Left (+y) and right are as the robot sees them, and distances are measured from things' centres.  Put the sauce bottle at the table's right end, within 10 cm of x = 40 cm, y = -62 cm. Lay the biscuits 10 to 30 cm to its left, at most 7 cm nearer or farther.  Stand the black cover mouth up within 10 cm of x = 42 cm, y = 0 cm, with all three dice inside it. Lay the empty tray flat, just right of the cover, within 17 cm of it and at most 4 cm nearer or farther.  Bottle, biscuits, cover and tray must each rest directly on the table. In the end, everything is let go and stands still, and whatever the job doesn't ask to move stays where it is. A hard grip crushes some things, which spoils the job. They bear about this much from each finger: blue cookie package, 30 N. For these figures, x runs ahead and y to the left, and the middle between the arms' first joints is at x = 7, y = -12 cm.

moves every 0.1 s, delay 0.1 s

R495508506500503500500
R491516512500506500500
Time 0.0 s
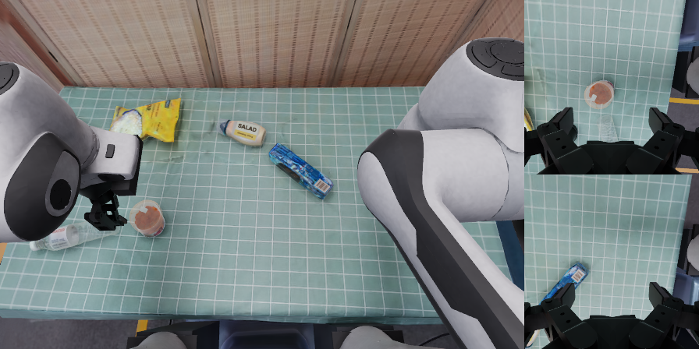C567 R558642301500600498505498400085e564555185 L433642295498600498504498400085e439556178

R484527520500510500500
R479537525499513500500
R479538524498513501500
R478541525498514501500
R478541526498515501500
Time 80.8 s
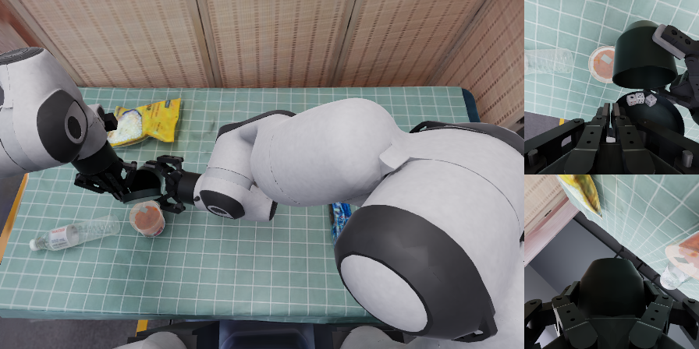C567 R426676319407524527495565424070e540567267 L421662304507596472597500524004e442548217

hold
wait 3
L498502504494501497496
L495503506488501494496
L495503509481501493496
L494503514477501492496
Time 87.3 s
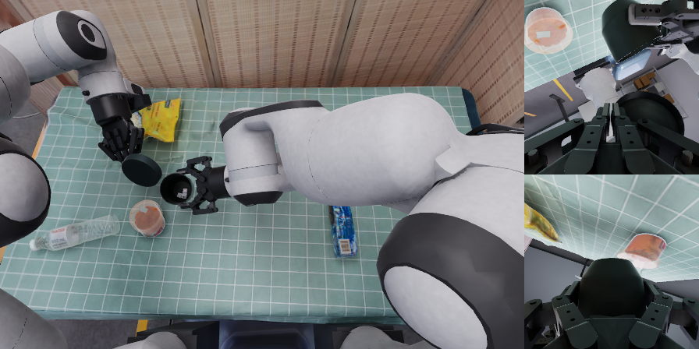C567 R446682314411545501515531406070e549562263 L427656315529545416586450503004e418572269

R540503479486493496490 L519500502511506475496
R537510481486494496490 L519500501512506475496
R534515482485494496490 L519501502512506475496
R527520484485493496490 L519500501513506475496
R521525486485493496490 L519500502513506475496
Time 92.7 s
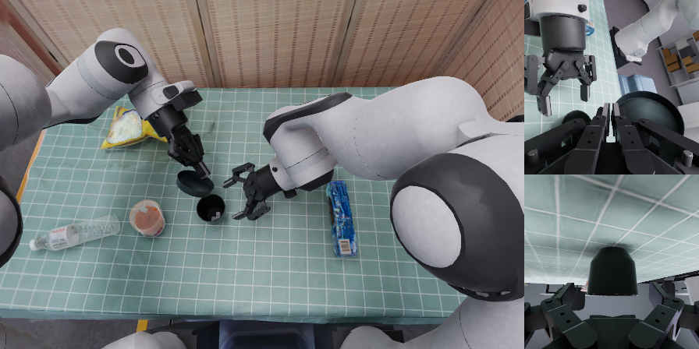C567 R475697311418549472533502406085e557567271 L466663318552552433482429431004e420565262

R541470507 L534509497511507487496
R531477503 L526507498508505490496
R531479504 L526507498508505490496
R533479504 L527507499509505490496
R538477506 L530508499510506488496
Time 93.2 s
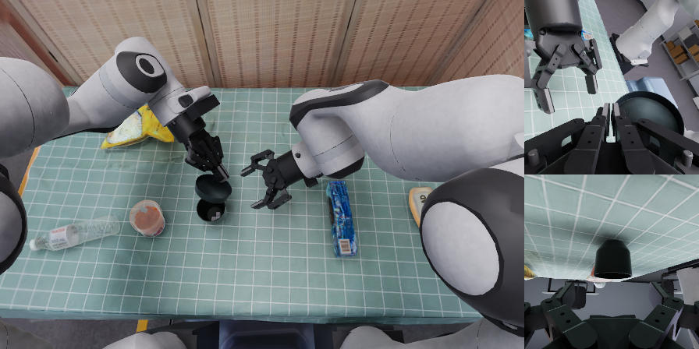C567 R488688315418550472533502406085e561561264 L476666317554553435469441426004e422565262

R531482505 L525506499508505491496
R532481507 L526507498508506490496
R533480507 L528508499508506489496
R537478509 L532509500510506487496
R529482509 L527508500507505490496
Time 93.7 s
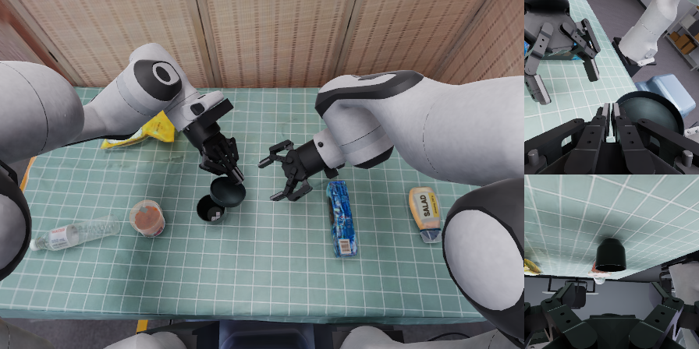C567 R500681318418550472533502406085e564558259 L485669316556554438458453422004e423565262

R530480511 L529509500508505489496
R532479512 L532511501509506487496
R533479513 L535512501509507486496
R534479514 L538520501511508484496
R533480514 L541527501513509483496
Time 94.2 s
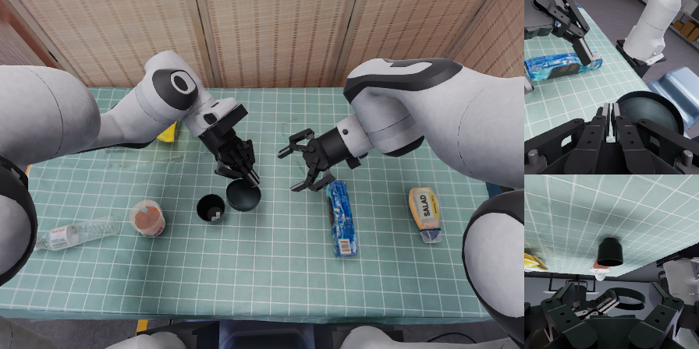C567 R512674322418550472533502406085e567557256 L495672316558555440448469420004e425565263

R523486510 L533523501510507486496
R513491506 L527530501510507485496
R505496503 L522535502512508483496
L517529504509506485496
L513534503506504489496
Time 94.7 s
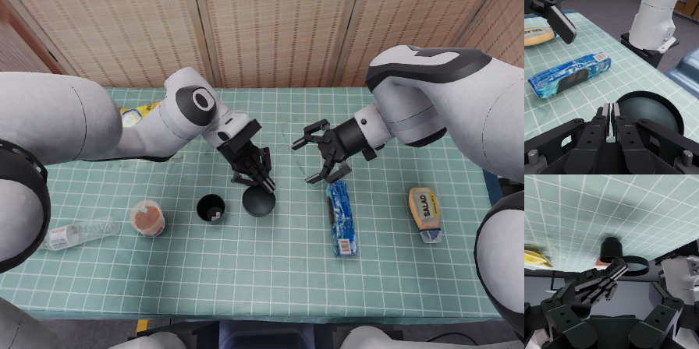C567 R519669325418550473532502405085e568556255 L503682315561556444437490423004e425570269

L511539503503503492496
L509542503503503493496
R500500502 L507534503502503495496
L506532503501503496496
L505529505500503498496
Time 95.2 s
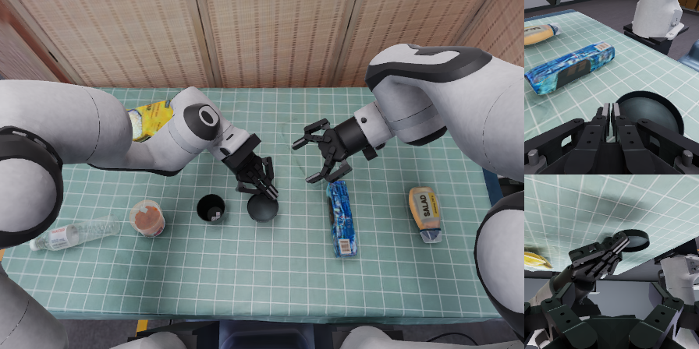C567 R520669325418550472532500405085e568556255 L505694315564554445436498423004e422576275

L504528506501503498496
L505526507501503499496
L505523507501503498496
L505518507500503498496
L505516507500503498496
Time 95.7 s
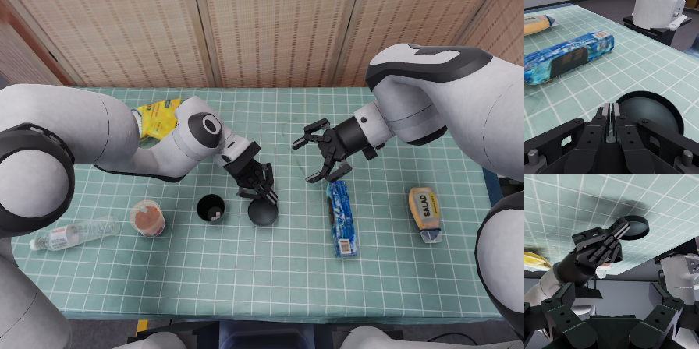C567 R519669325418550472532500405085e569556255 L505702314564554445436499423004e422581278

L505516507
L504516507
L504517507
L504517507
L505514507
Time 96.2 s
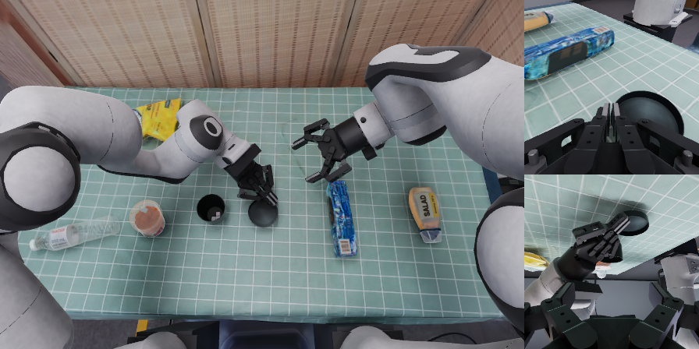C567 R519669326418550472532499405085e569556255 L505705314564553445436499424004e422583280

L505512506
L505509506
L504508506
L504508506
L504508506
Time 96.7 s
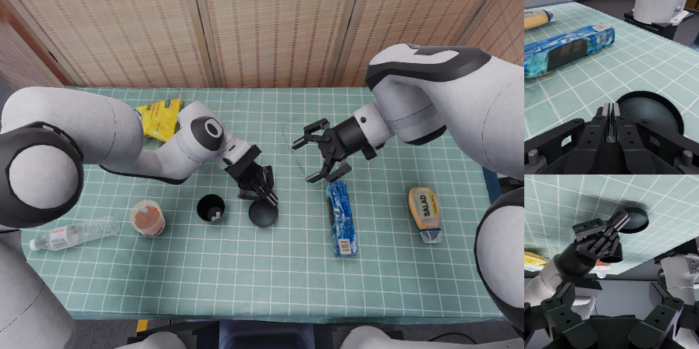C567 R519669326418550472532499405085e569556255 L505706315564553445435499424004e422585281

L504507505
L503505503
L502502502
hold
hold
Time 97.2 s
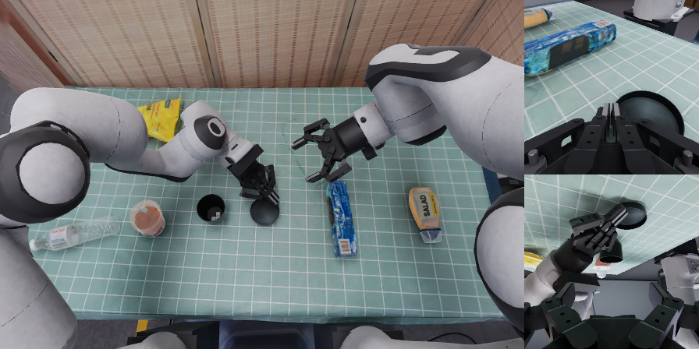C567 R519669326418550472532499405085e569556255 L507708316564553444434500425004e422587283

hold
L499500499500500500520
L499500499500500500520
L499500499500500500518
L499499499500500500509
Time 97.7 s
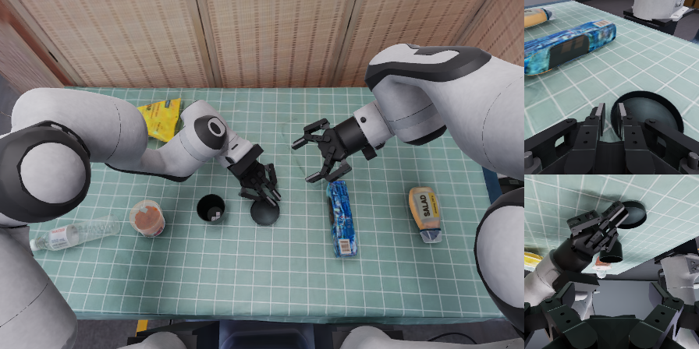C567 R519669326418550472532499405085e569556255 L506709316564553444434500425024e422587283

L500498499
L500497499
L500498499
L500497499
L500497499
L500498499
L500498499
L498490500
L497482501
L494470503
L492460504
L490451506
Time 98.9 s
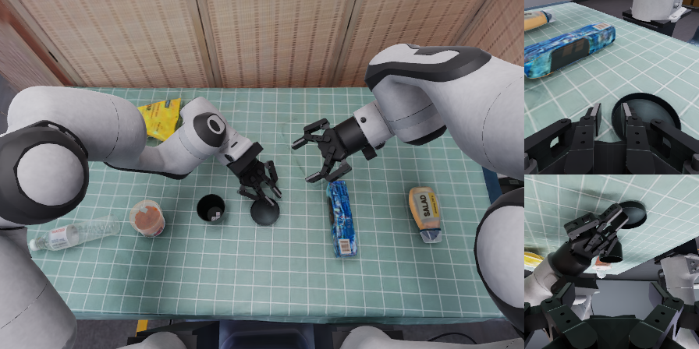C567 R519669326418550472532500405085e569556255 L506704317563553443432501426024e422585281

L490446506498497501500
L492459503498497501500
L496473499498497501500
L499487496497497500500
L501494493496497500500
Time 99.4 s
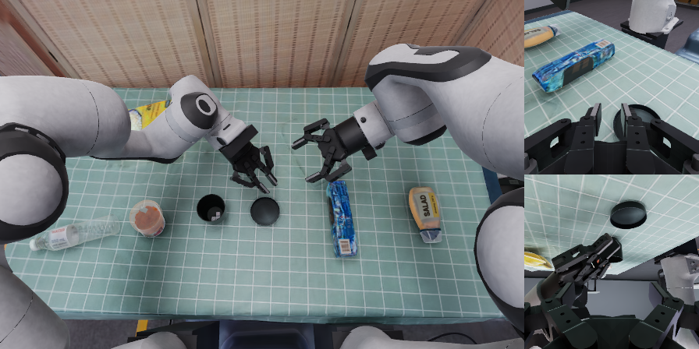C567 R519669326418550472532500405085e569556255 L503691321562555444432502427024e422578276

L501497493496497499500
L501497494496497499500
L501497496497497499500
L500497498
L500497499
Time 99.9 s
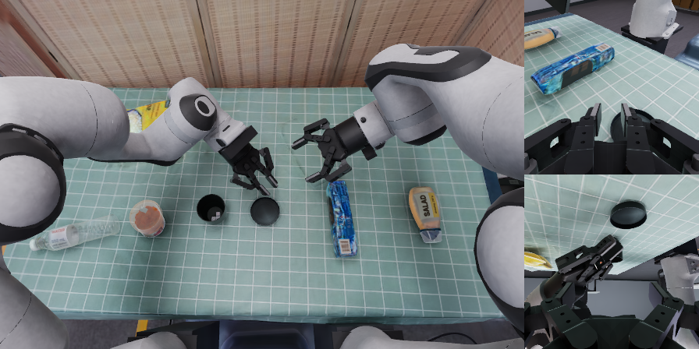C567 R519669326418550472532500405085e569556255 L503691319564553444434500425024e422577275

hold
hold
hold
hold
hold
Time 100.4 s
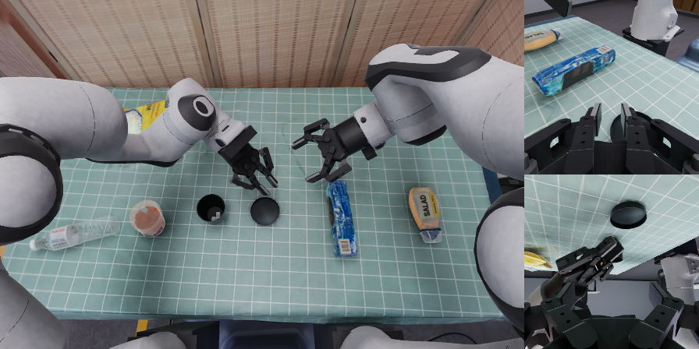C567 R519669326418550472532500405085e569556255 L503690319564552444434500425024e421577275

hold
hold
hold
hold
hold
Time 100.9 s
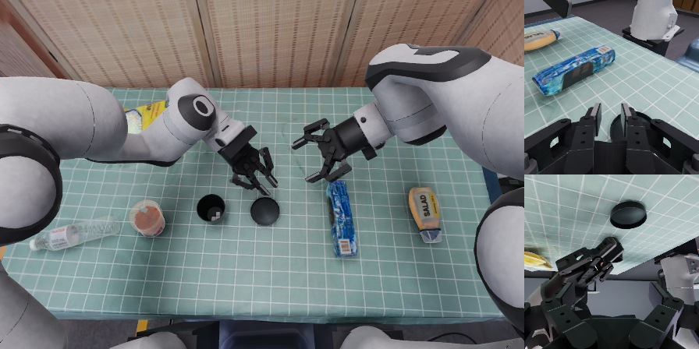C567 R519669326418550472532500405085e569556255 L503690319564552444434500425024e421577275

hold
hold
hold
hold
hold
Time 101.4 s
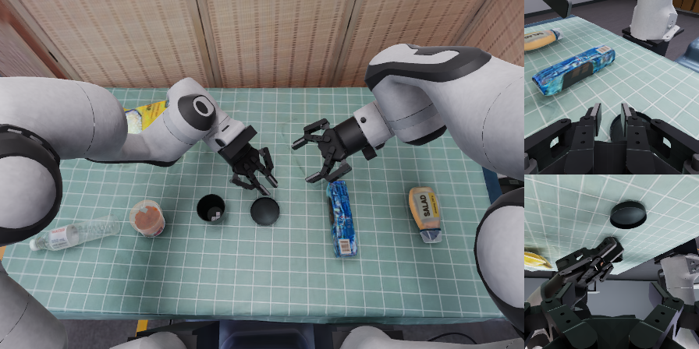C567 R519669325418550472532500405085e569556255 L503690319564552444434500425024e421577275

done
